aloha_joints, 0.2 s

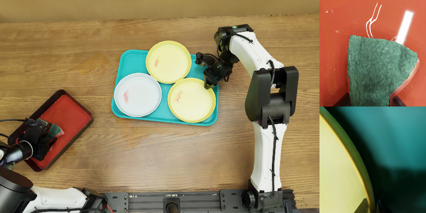R joints 6 142 117 -80 -18 -35, 413 -151 20, -26 28 -93, 59 -71 -38, 4. L joints 60 102 49 -35 33 85, 223 444 22, 49 -26 -83, -45 -89 1, 32. Camera 66 35 788, 33 1 -94, -2 -100 -1
[1.041, 1.786, 0.853, -0.605, 0.573, 1.475, 0.34, 0.112, 2.475, 2.037, -1.389, -0.317, -0.603, 0.04]

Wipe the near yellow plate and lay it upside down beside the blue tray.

[1.028, 1.696, 0.964, -0.829, 0.582, 1.515, 0.00, 0.112, 2.475, 2.037, -1.389, -0.317, -0.603, 0.00]
